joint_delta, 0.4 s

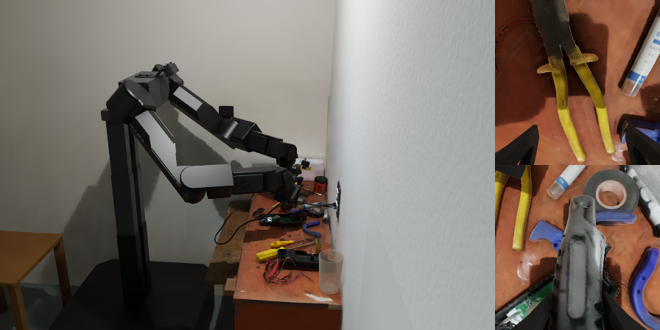R joints -47 24 43 -60 -43 41 56, 562 -139 80, 27 47 -84, 86 -50 0, 36. L joints 56 6 -54 45 57 79 -69, 553 22 66, 8 0 -100, 62 -78 5, 70. Camera 560 -1706 802, -10 93 -34, 99 10 0

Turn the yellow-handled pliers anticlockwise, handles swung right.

R500500500500500500500464 L515478460535499492467501
